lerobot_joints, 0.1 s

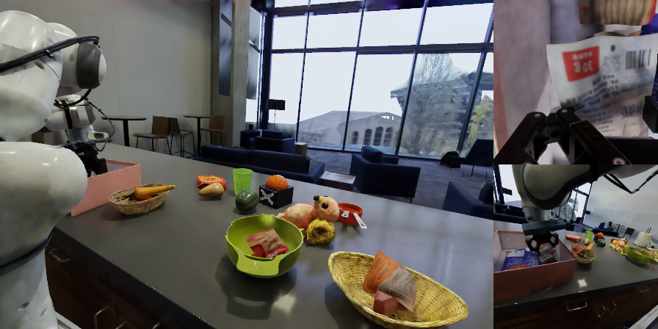R joints 37 38 16 -86 -21 112 54, 465 473 55, 2 -25 -97, -9 96 -25, 67. Camera -127 -444 382, 89 39 -23, 41 -91 4
{"j1.pos": 36.5, "j2.pos": 37.6, "j3.pos": 15.9, "j4.pos": -86.1, "j5.pos": -21.0, "j6.pos": 111.6, "j7.pos": 53.8, "grip.pos": 76}

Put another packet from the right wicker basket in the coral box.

{"j1.pos": 36.5, "j2.pos": 37.6, "j3.pos": 15.9, "j4.pos": -86.1, "j5.pos": -21.0, "j6.pos": 111.6, "j7.pos": 53.8, "grip.pos": 75}
